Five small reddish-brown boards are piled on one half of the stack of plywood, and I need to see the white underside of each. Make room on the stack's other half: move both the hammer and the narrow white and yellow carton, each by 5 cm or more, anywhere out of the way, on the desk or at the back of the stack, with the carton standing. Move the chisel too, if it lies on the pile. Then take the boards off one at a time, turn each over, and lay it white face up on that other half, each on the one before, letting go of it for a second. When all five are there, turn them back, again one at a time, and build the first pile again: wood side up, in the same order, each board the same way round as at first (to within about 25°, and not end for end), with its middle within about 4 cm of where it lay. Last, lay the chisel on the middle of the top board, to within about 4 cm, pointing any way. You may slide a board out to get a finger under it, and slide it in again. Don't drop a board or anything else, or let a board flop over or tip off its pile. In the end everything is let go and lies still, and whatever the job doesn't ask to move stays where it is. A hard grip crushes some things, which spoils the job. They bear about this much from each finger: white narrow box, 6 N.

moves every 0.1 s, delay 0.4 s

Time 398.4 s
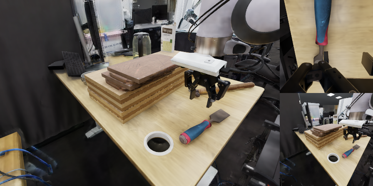C531 R550573347502600501442500582062e616426297

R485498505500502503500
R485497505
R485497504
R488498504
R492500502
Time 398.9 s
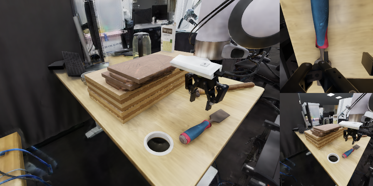C531 R550575347502600500448501585062e614426300

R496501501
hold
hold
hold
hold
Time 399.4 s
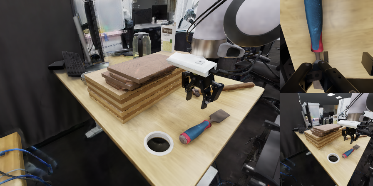C531 R546574348500600500449500586062e613426300

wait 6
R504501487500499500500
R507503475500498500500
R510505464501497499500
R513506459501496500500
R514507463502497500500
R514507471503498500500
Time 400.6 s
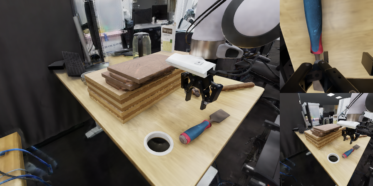C531 R546575347500600499449500586062e612426301

R512511482
R509514490
R507517495
R506519498
R505520499
